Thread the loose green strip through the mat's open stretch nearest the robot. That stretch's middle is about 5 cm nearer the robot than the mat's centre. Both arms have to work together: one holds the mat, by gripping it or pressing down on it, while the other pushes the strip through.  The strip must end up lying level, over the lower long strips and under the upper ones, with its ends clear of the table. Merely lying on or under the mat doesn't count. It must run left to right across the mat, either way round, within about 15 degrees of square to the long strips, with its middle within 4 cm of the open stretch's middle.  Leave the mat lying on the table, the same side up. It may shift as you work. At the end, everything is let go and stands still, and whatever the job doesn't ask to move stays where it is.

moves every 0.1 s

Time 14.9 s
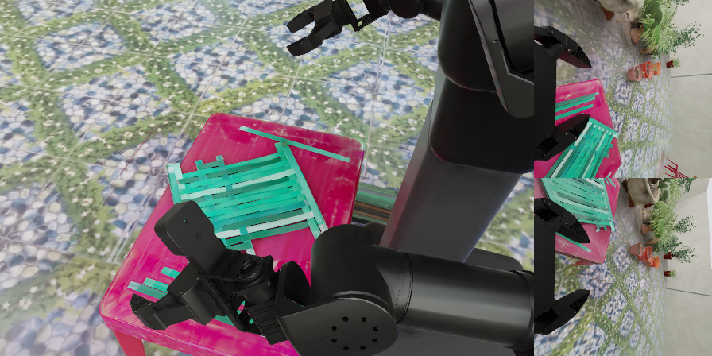C548 R509643482417555504505500600094e630600431 L458646327432557545556501583095e585600295

R505507494500507496500 L504507510499499498491
R510513488499514492500 L508514520498499496491
R511514479497515492493e503498481 L511516527499499496483e499498494
R511513481498515492493e502498485 L510515527498499497486e497498490
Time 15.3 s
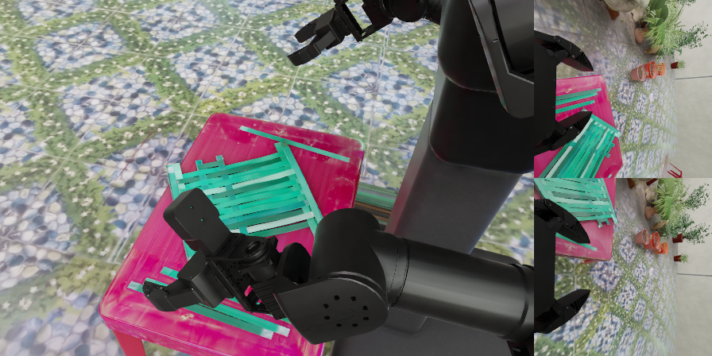C548 R514649478426564519525500597092e630600424 L461651334433561542553501585082e585600295

R513515480497514491490 L513518526497500495482
R511514479496514491493 L512517527498500495487
R512516479496514491492 L509514526499499496482e493502499
R512516480495514491494 L510515526499499496487e492502496
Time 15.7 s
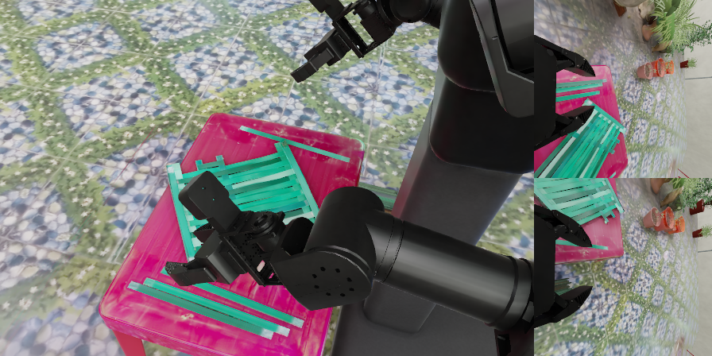C548 R520656470442575531546500589082e628600420 L466658344436567538552500585063e583601296

R514519478494513490491 L511516526498500496482
R515519478494512490493 L511516527498499496488
R517522476492510489489 L509515525498499496483
R517523477492507489492e494504507 L508514523499499496487e488504500
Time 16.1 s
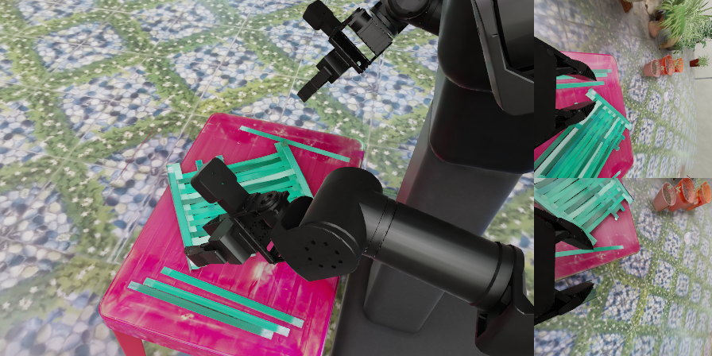C548 R527664460460586530561500580071e626601421 L471665354440572535550500586044e581603299

R512517485494505492495 L505509517499499498491e487502493
R513518484494502492491 L506510514498501498487
R515520479493500490492 L507511517498500497490
R516521480493499490494 L506511517498499497493
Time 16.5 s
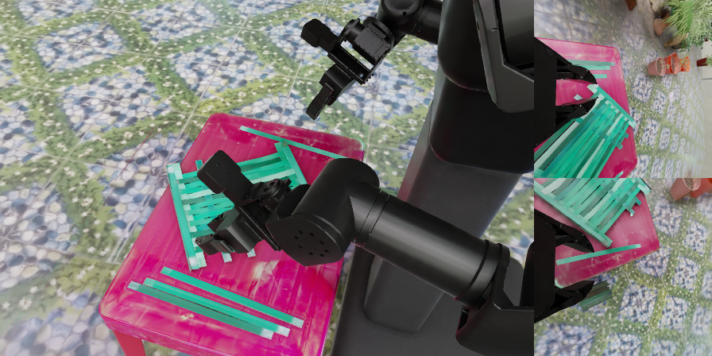C548 R533672452473594522562500578062e623603422 L473669360442575533550500587031e578604300

R515520480493497491491e495503509 L506510519499499497487e490504504
R517522479492494490492 L508512519499499497489e488504502
R514518484494494491494 L506510516498500498492
R511515486495494492492 L507511517499500497488
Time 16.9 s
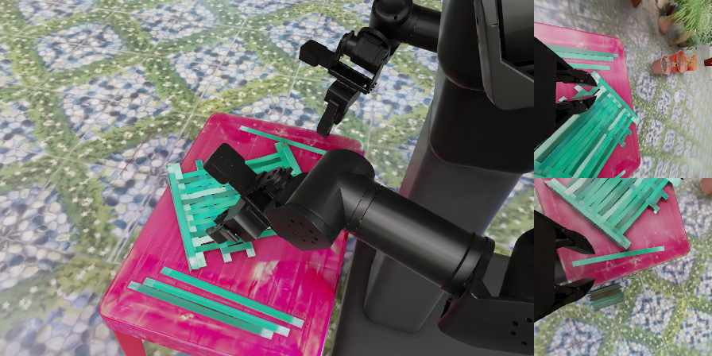C548 R539680444484598511556500583054e620604425 L476674367445578530548500587019e575606302

R511515484495493493494e495502519 L506510517499499497490
R510514486496493493500e498501523 L505510515498499497493e488503502
R508510493498495495500 L503505510e487502494
R504507492498496497494 L501504506499501500489
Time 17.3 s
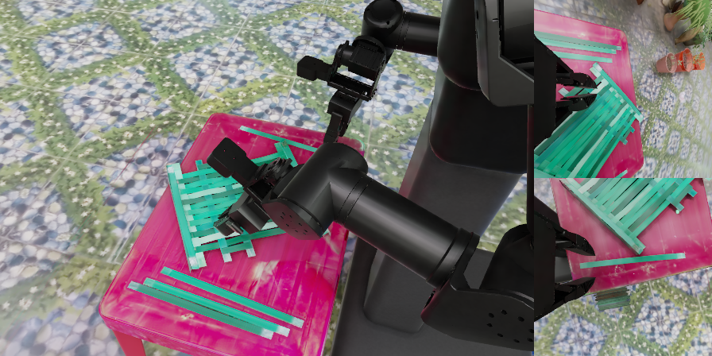C548 R543685439492600505549500587048e619605431 L479677372447580528548500588009e571607304

R506507492498496496494 L502505508500500499489
R505507492498496496495e498500520 L502505508499500499494
R503505494498497497500e500498525 L502504507e490501497
R505506497500496497500 L502504506500500499500e488500493
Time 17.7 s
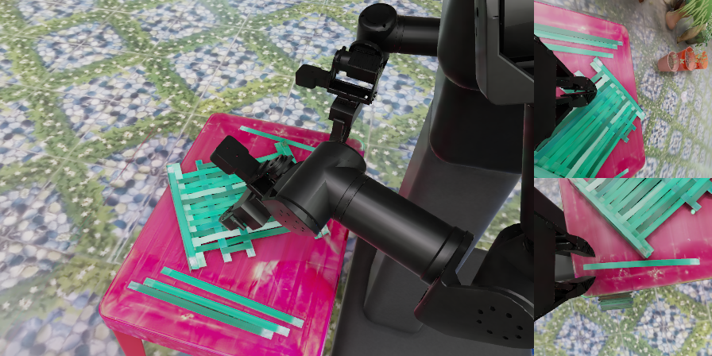C548 R545687437497600502545500589043e618604436 L480679375449581528547500588000e570607305

R503505495499497498500 L500503504
R503505495499497498500 L500502505499499500500
R504505496499497497500e497498521 L502503506
R502503497e499496525 L501502505e490500495
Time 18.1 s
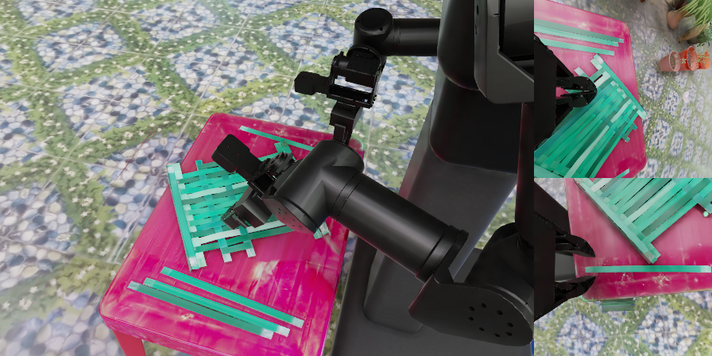C548 R546689435500600500542500591043e617604440 L481680377449582527546500589000e568608305

R502502501 Le489500492
L497500499
hold
hold
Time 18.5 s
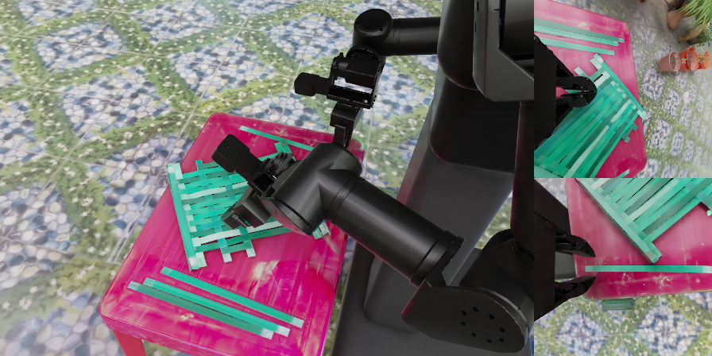C548 R546689434500600500541500591043e617604443 L480680377449582527547500589000e566607303

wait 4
R500503502500499500495
R500505504500499500495
R500506505e498496517
R499506503e499496518
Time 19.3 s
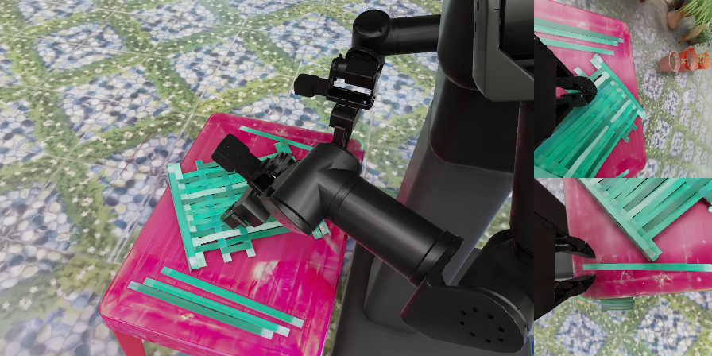C548 R546691436500600501540499591039e617603447 L480680377449581527547500589000e566607303

R500507502
R500507499
R500505500
R500502500500499500462
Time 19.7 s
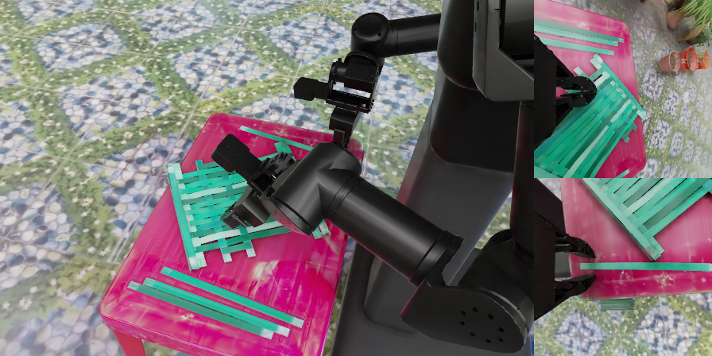C548 R547694436500600501540499592033e616603449 L480680377449581527547500589000e566607303

R500500500500499500462
R500500500500500500473
R500501498499500500488
R500501498499500500488
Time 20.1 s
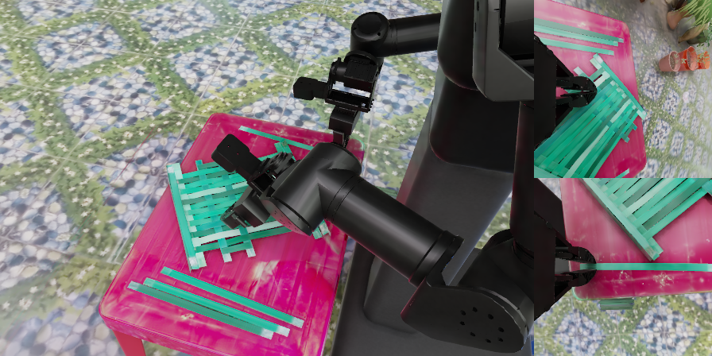C548 R546693437500600501539499592013e616603449 L480680377449581527547500589000e566607303

R501501498499500500488
hold
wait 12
R495493510500494500490 L501507502
R488484520500489500490 L502513504
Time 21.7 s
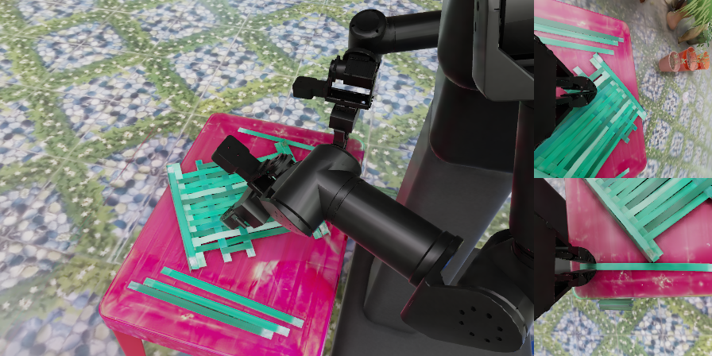C548 R545692438501600499534500594013e614602452 L480682377448581527546500589000e566607303

R483483524501489501490 L503514504
R481489526501487501490e476490536 L502513503e490500496
R481494529500484500490e470485544 L500514501e488500494
R486496522501489500490 L499510499
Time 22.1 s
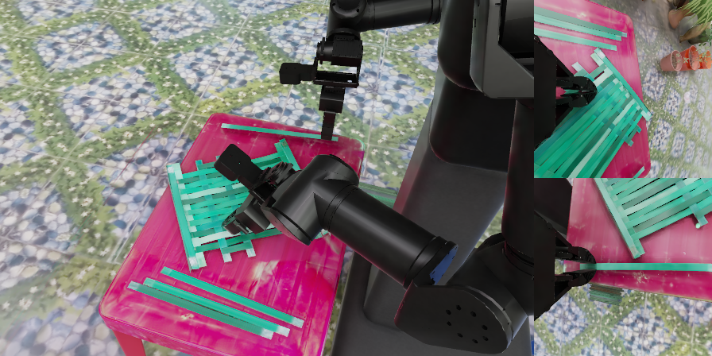C548 R538687449500600500516500599013e604598466 L481687378448581527546500589000e563607302

R487498519501489500490 L501506501
R486500521500484500490e473481532 L500506501
R480497531502482501490e468474538 L501506500e492499496
R482498529502481500490 L500504501e491499495
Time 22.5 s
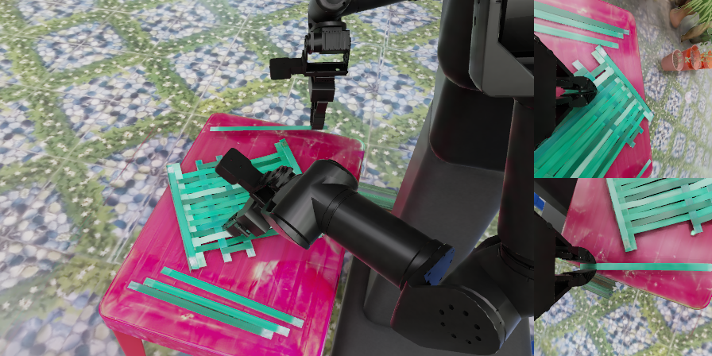C548 R532687458500600500493500600013e595591477 L481690378449581527546500589000e562607302

R484498525501481499490 L499503500
R483498525501482500490 L501503500
R484498525501482500490 L502503499
R485498523501481500490e477473520 L502503499
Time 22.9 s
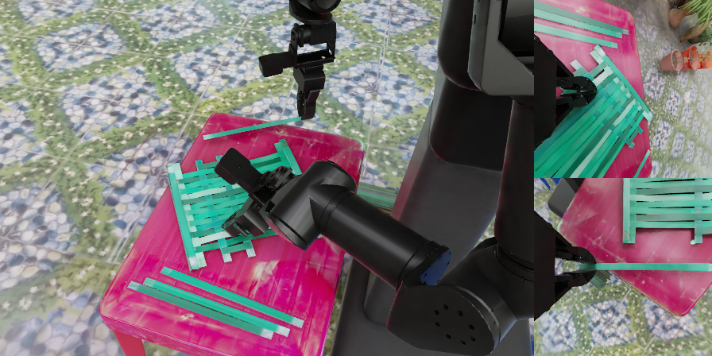C548 R526687467500600499467501594013e585582486 L480690379448581527546500589000e560607301

R485498523501481500490e480474517 L502503499e493499496
R486498525501482500490 L502503499e492499495
R487499523501482500490 L502503499
R487499524501482500490 L502502499
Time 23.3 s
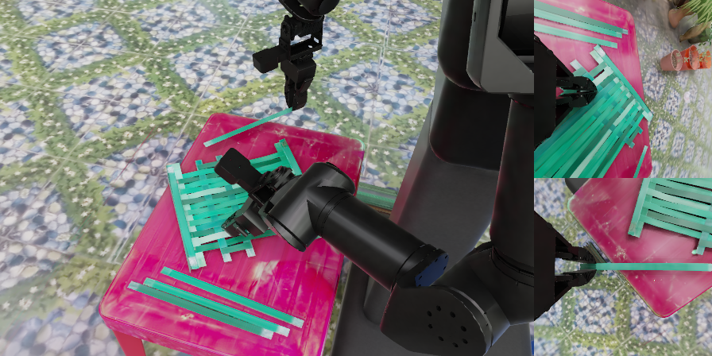C548 R520686477499600500443500582013e578573491 L480690379448581527546500589000e558607300

R488499523501482499490 L502502498
R488499524501482499490 L502503498
R487499523500482500490 L502503498
R487499525501483500490 L502502499
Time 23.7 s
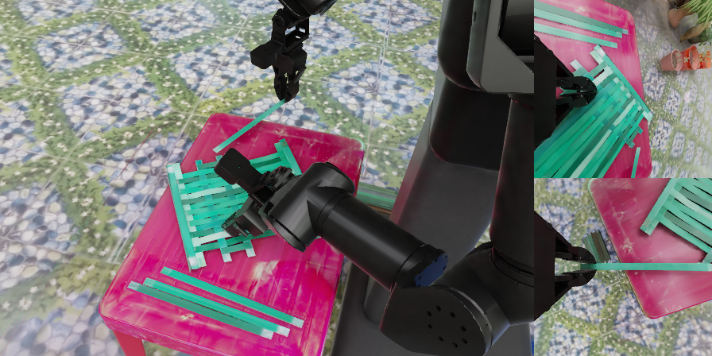C548 R514686486500600499422500563013e574568493 L480690379448581527546500589000e558607300

R487499526501483500490 L502502499e494499496
R486499524501482500490 L502502499e494499495
R486499524501483500490 L502502499
R487500522500485500490 L502502499
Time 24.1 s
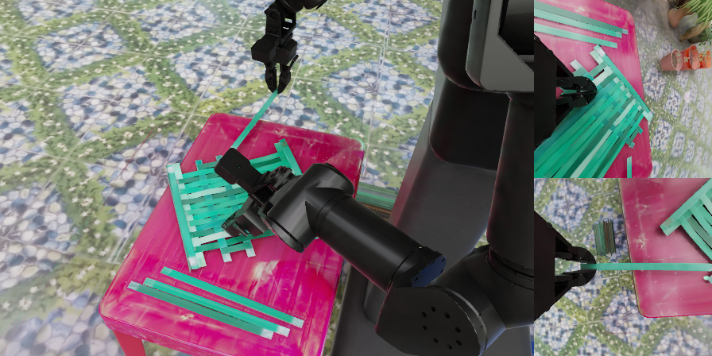C548 R508686495499600499409500541013e571566493 L480690379448581527547500588000e557607299

R491500517501490500490 L502502499
R494504512501494500490 L502502499
R494508507500494500490 L502502499
R496508508500495499490 L502502499
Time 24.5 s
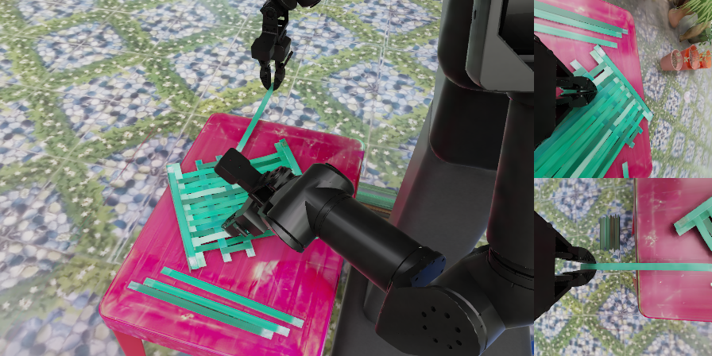C548 R505688499499600500405499531013e568567491 L480690379448581527547500588000e557607299

R498507507500496499490 L502502499
R498506506500496500490 L502502499
R498506505501497500490 L502502499
R498506505501497500490 L502502499e494499496
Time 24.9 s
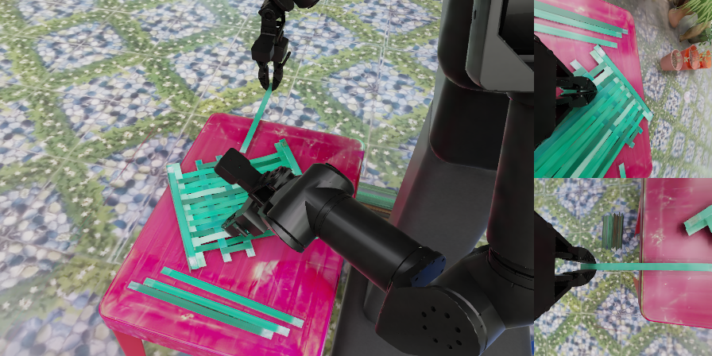C548 R504690502499600500403500525013e566569489 L480690379448581527546500589000e557607299

R498506503500496500490 L502502499e494499496
R499505504 L502502499
R500503502 L502502499
L502502499
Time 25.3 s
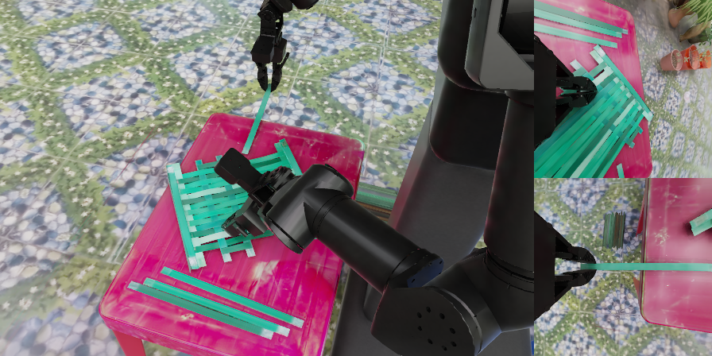C548 R504691503500600500403500523013e564570487 L480690379448581527547500588000e556606298

L502502499
L502502499
L502502499
L502502499
L502502499
L502502499
L502502499
L502502499
L502502499
L502502499
L502502499
R498501495500498500490 L502502499
R496502491500496500490 L502502499
R493501485500495500490 L502502499
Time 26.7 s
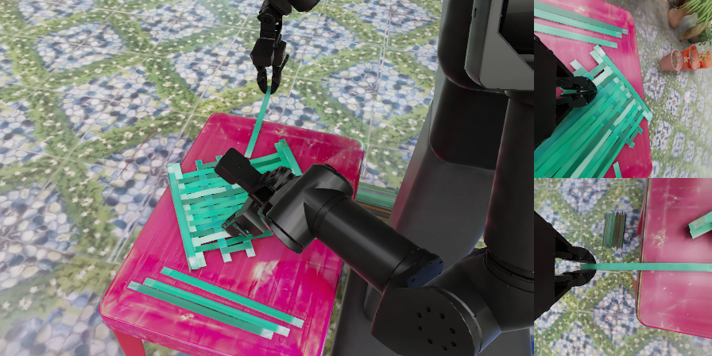C548 R503692500500600500402500519013e563571487 L480690379448581527547500588000e556606298

R492499484500495500490 L502502499
R491499482499494500490 L502502499
R491500477499493500490 L502502499
R488501466498491500490 L502502499
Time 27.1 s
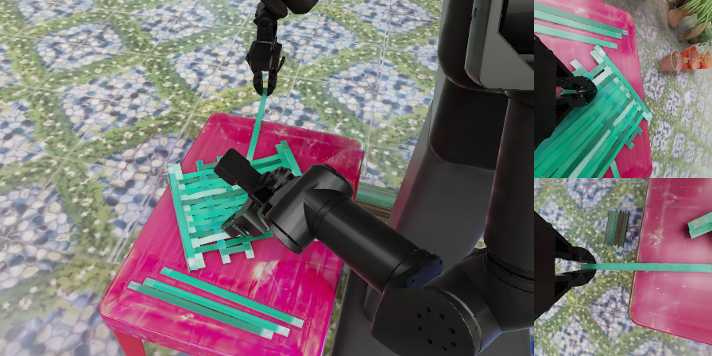C548 R500692497500600503401499513013e561571486 L480690378448581527546501589000e556606298

R486501456497489500490 L503502500
R484501451497488500490 L505502501
R485500456498489500490 L505502502
R487499466499491500490 L505502502
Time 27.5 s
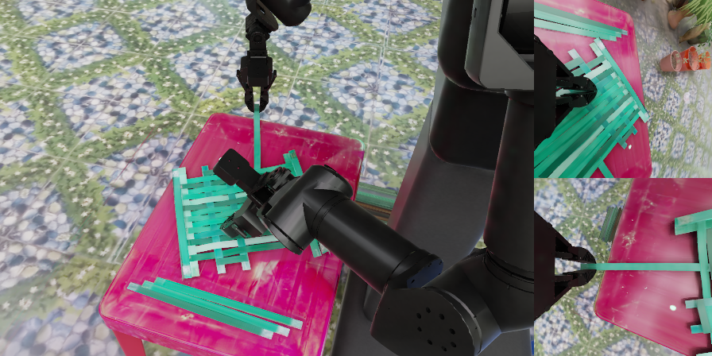C548 R494693480499600500400499497013e557572482 L479690378447581527546501589000e555606298

R487499468500491499490 L505502501
R491499480500494500490 L505502501
R491498480500495500490e497505493 L505502501
R490498475500493500490e495507490 L505502501
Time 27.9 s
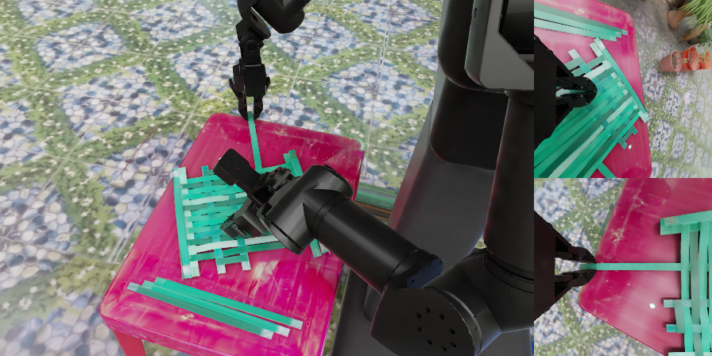C548 R490692470500600501401500486013e554573479 L479690378447581527546501589000e555606298

R492500475499495500490 L505502501
R493500477499495500490 L505502501
R491499473500493500490 L505502501
R492499477500494500490 L505502501
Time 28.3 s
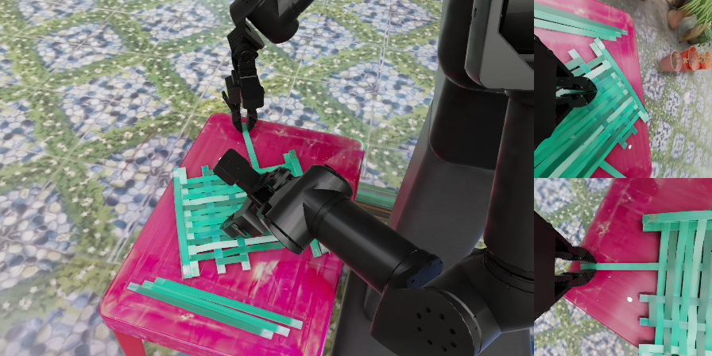C548 R487693459500600500402500478013e550575474 L479690378447581527546501589000e555606298

R493499476500495500490 L505502501
R493500471500494500490 L505502501
R495499475499495500490 L504502501
R502499479 L504502501
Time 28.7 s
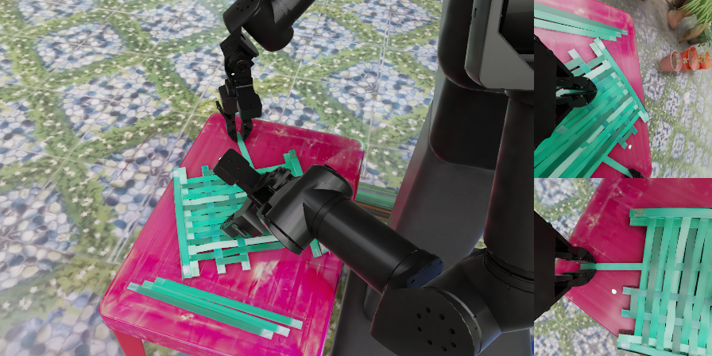C548 R484692451499600500404499472013e548576471 L480690378447581527546501589000e555606298

R507500478 L505502501
R508500476 L504502501
R506500486 L504502501
R505500488 L504502501
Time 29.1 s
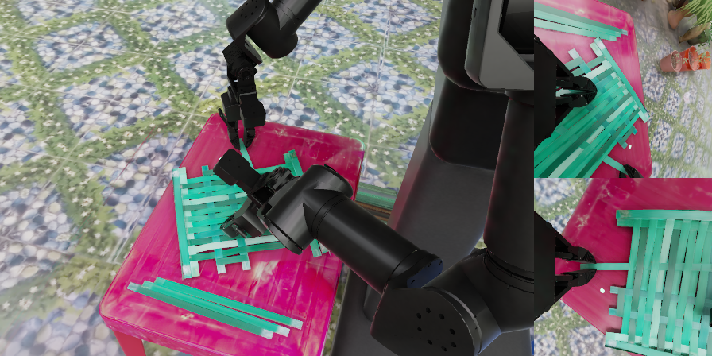C548 R486692444499600500404499472013e548576470 L480690378448581527546501589000e555606298

R505500489 L504502501
R505500487 L504502501
R505501488 L504502501
R504500490 L504502501
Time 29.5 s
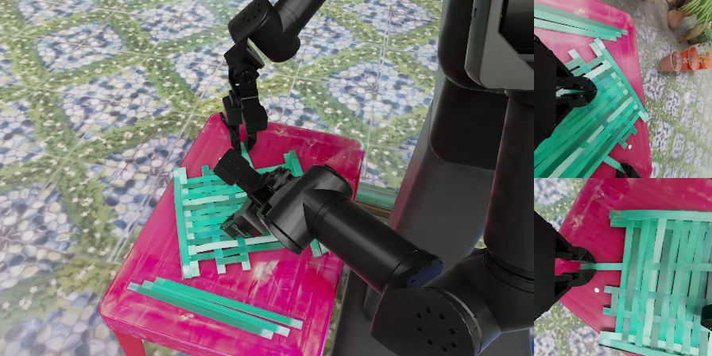C548 R487692440499600500404499472013e548577470 L480690378448581527546501589000e555606298

R504500491 L504502501
R504500490 L504502501
R504500491 L504502501
R503501494 L504502501
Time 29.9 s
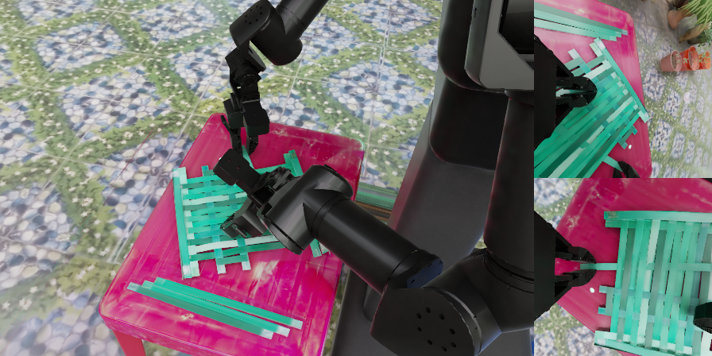C548 R488692438499600500404499472013e548577470 L480690378448581527546501589000e555606298

R502501497 L504502501
R502500498 L504502501
R502500499 L504502501
R502500499 L504502501
L504502501
L504502501
L504502501
L504502501
L504502501
L504502501
L504502501
L504502501
R500500499 L504502501
R501499497 L504503501
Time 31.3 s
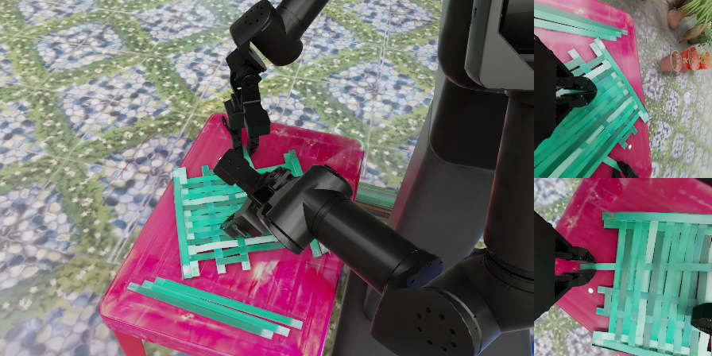C548 R488692437500600500404500471013e548577470 L480690378448581527546501589000e555606298

R502499495 L504503501
R503500493 L504502501
R502500494500501500490 L504502501
R501500496 L504502501
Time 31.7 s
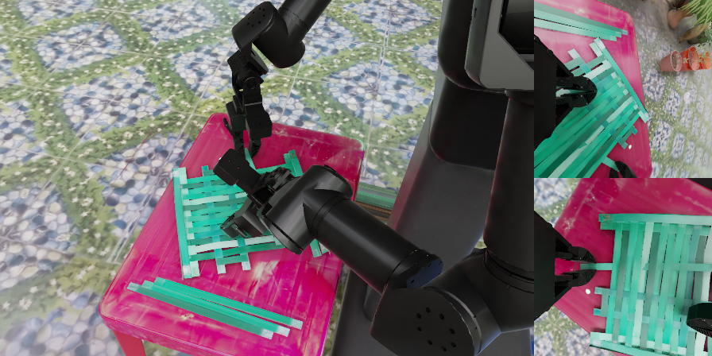C548 R490692435500600500404500472013e548578470 L480690378448581527546501589000e555606298

R500500497 L504502501
R500500498 L504502501
L504502501
L504502501
L504502501
L504502501
L504502501
L504502501
L504502501
L504502501
L504502501
L504502501
R501500496 L504502501
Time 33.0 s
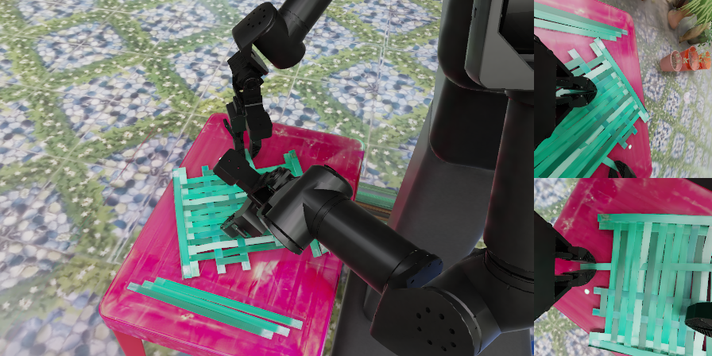C548 R490692435500600500404500472013e548578469 L480690378448581527546501589000e555606298

R503500493 L504502501
R504500491 L504502501
R503500495 L504502501
R502500495500501500490 L504502501
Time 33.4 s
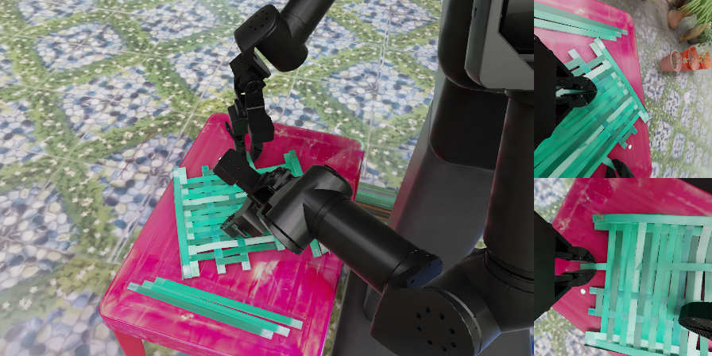C548 R491692432500600500404500473013e549578469 L480690378448581527546501589000e555606298

R503500495 L504502501
R504500493 L504502501
R503500494 L504502501
R502500496 L504502501
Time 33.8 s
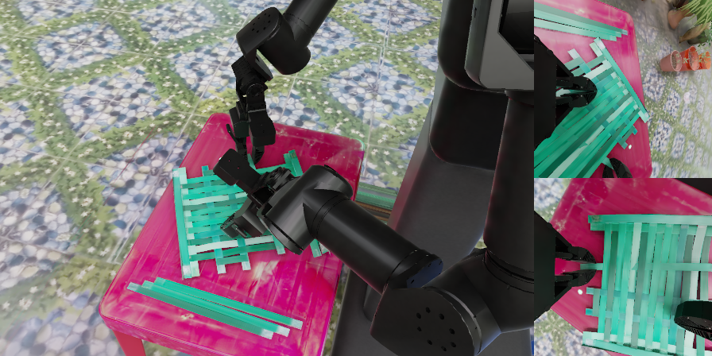C548 R492692430499600500404499474013e549579468 L480690378448581527546501589000e555606298

L504502501
L504502501
L504502501
L504502501
L504502501
L504502501
L504502501
L504502501
L504502501
L504502501
L504502501
L504502501
R499500500500500500517 L504502501
R499500500500500500517 L504502501
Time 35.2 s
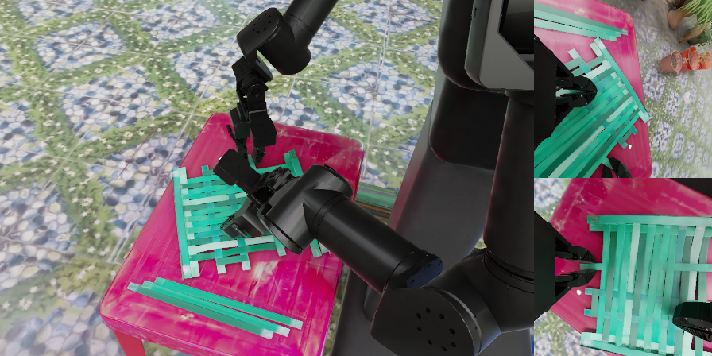C548 R492692429500600500404500473019e549579468 L480690378448581527546501589000e555606298

R499500500500500500514 L504502501
R499500501500500500505 L504502501
L504502501
L504502501
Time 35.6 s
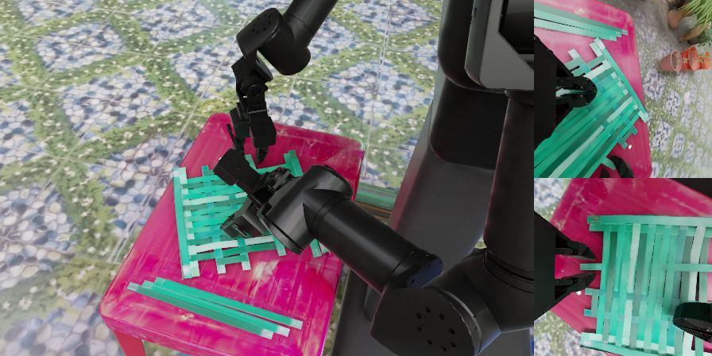C548 R492692429500600500404500473028e549579468 L480690378448581527546501589000e555606298

L504502501
R499488501499500500512 L504492501
R499477501498500500512 L504482501
R496468506495501499512 L501469495
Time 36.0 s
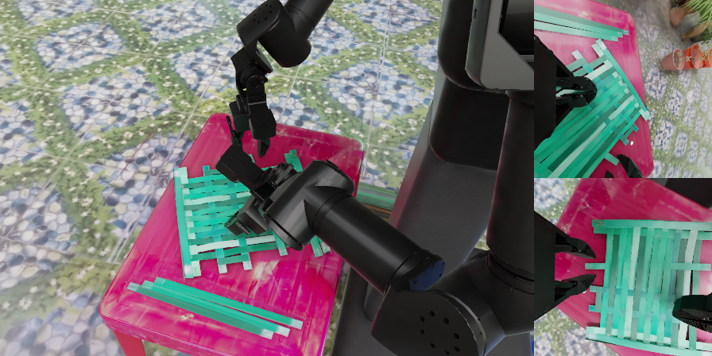C548 R492686430501600497404500473038e550576472 L482686378450582526547500588000e556606296

R497464509492500498506 L498459490
R494464516490500498500 L500460484
R494467517489500498500 L501463481
R494481513494501499500 L500478488
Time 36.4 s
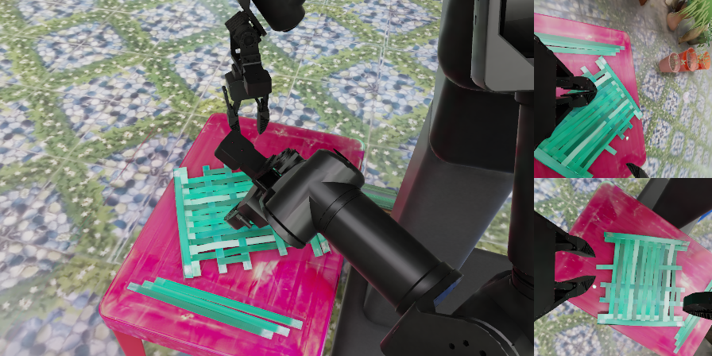C548 R491673435504599484404500473042e553569481 L483673371449582527547500588000e558603289

R496494506 L497490497
L498496501
L497496501
L497496501
L497496501
L498497501
